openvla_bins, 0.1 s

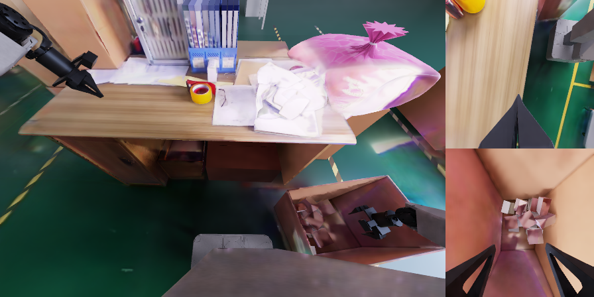R 676 374 709, -24 56 79, -23 -82 52, 88. L -439 -191 502, 34 48 81, 11 84 -54, 0. Base. Camera 1325, 0 -54 -84

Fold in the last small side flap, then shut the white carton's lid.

done
